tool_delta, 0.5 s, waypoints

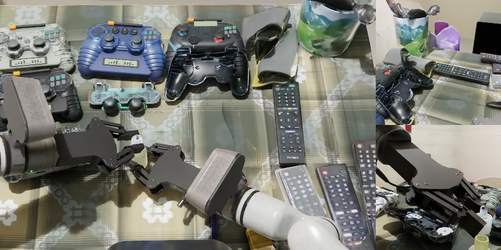R -53 846 345, -79 35 50, 54 0 84, 27. L -61 780 345, 81 49 33, 37 0 -93, 18. Camera 873, 3 90 44, 100 -3 0

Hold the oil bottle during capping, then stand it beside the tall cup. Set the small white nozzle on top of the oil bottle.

R500500500500500500473 L487500508500500500482
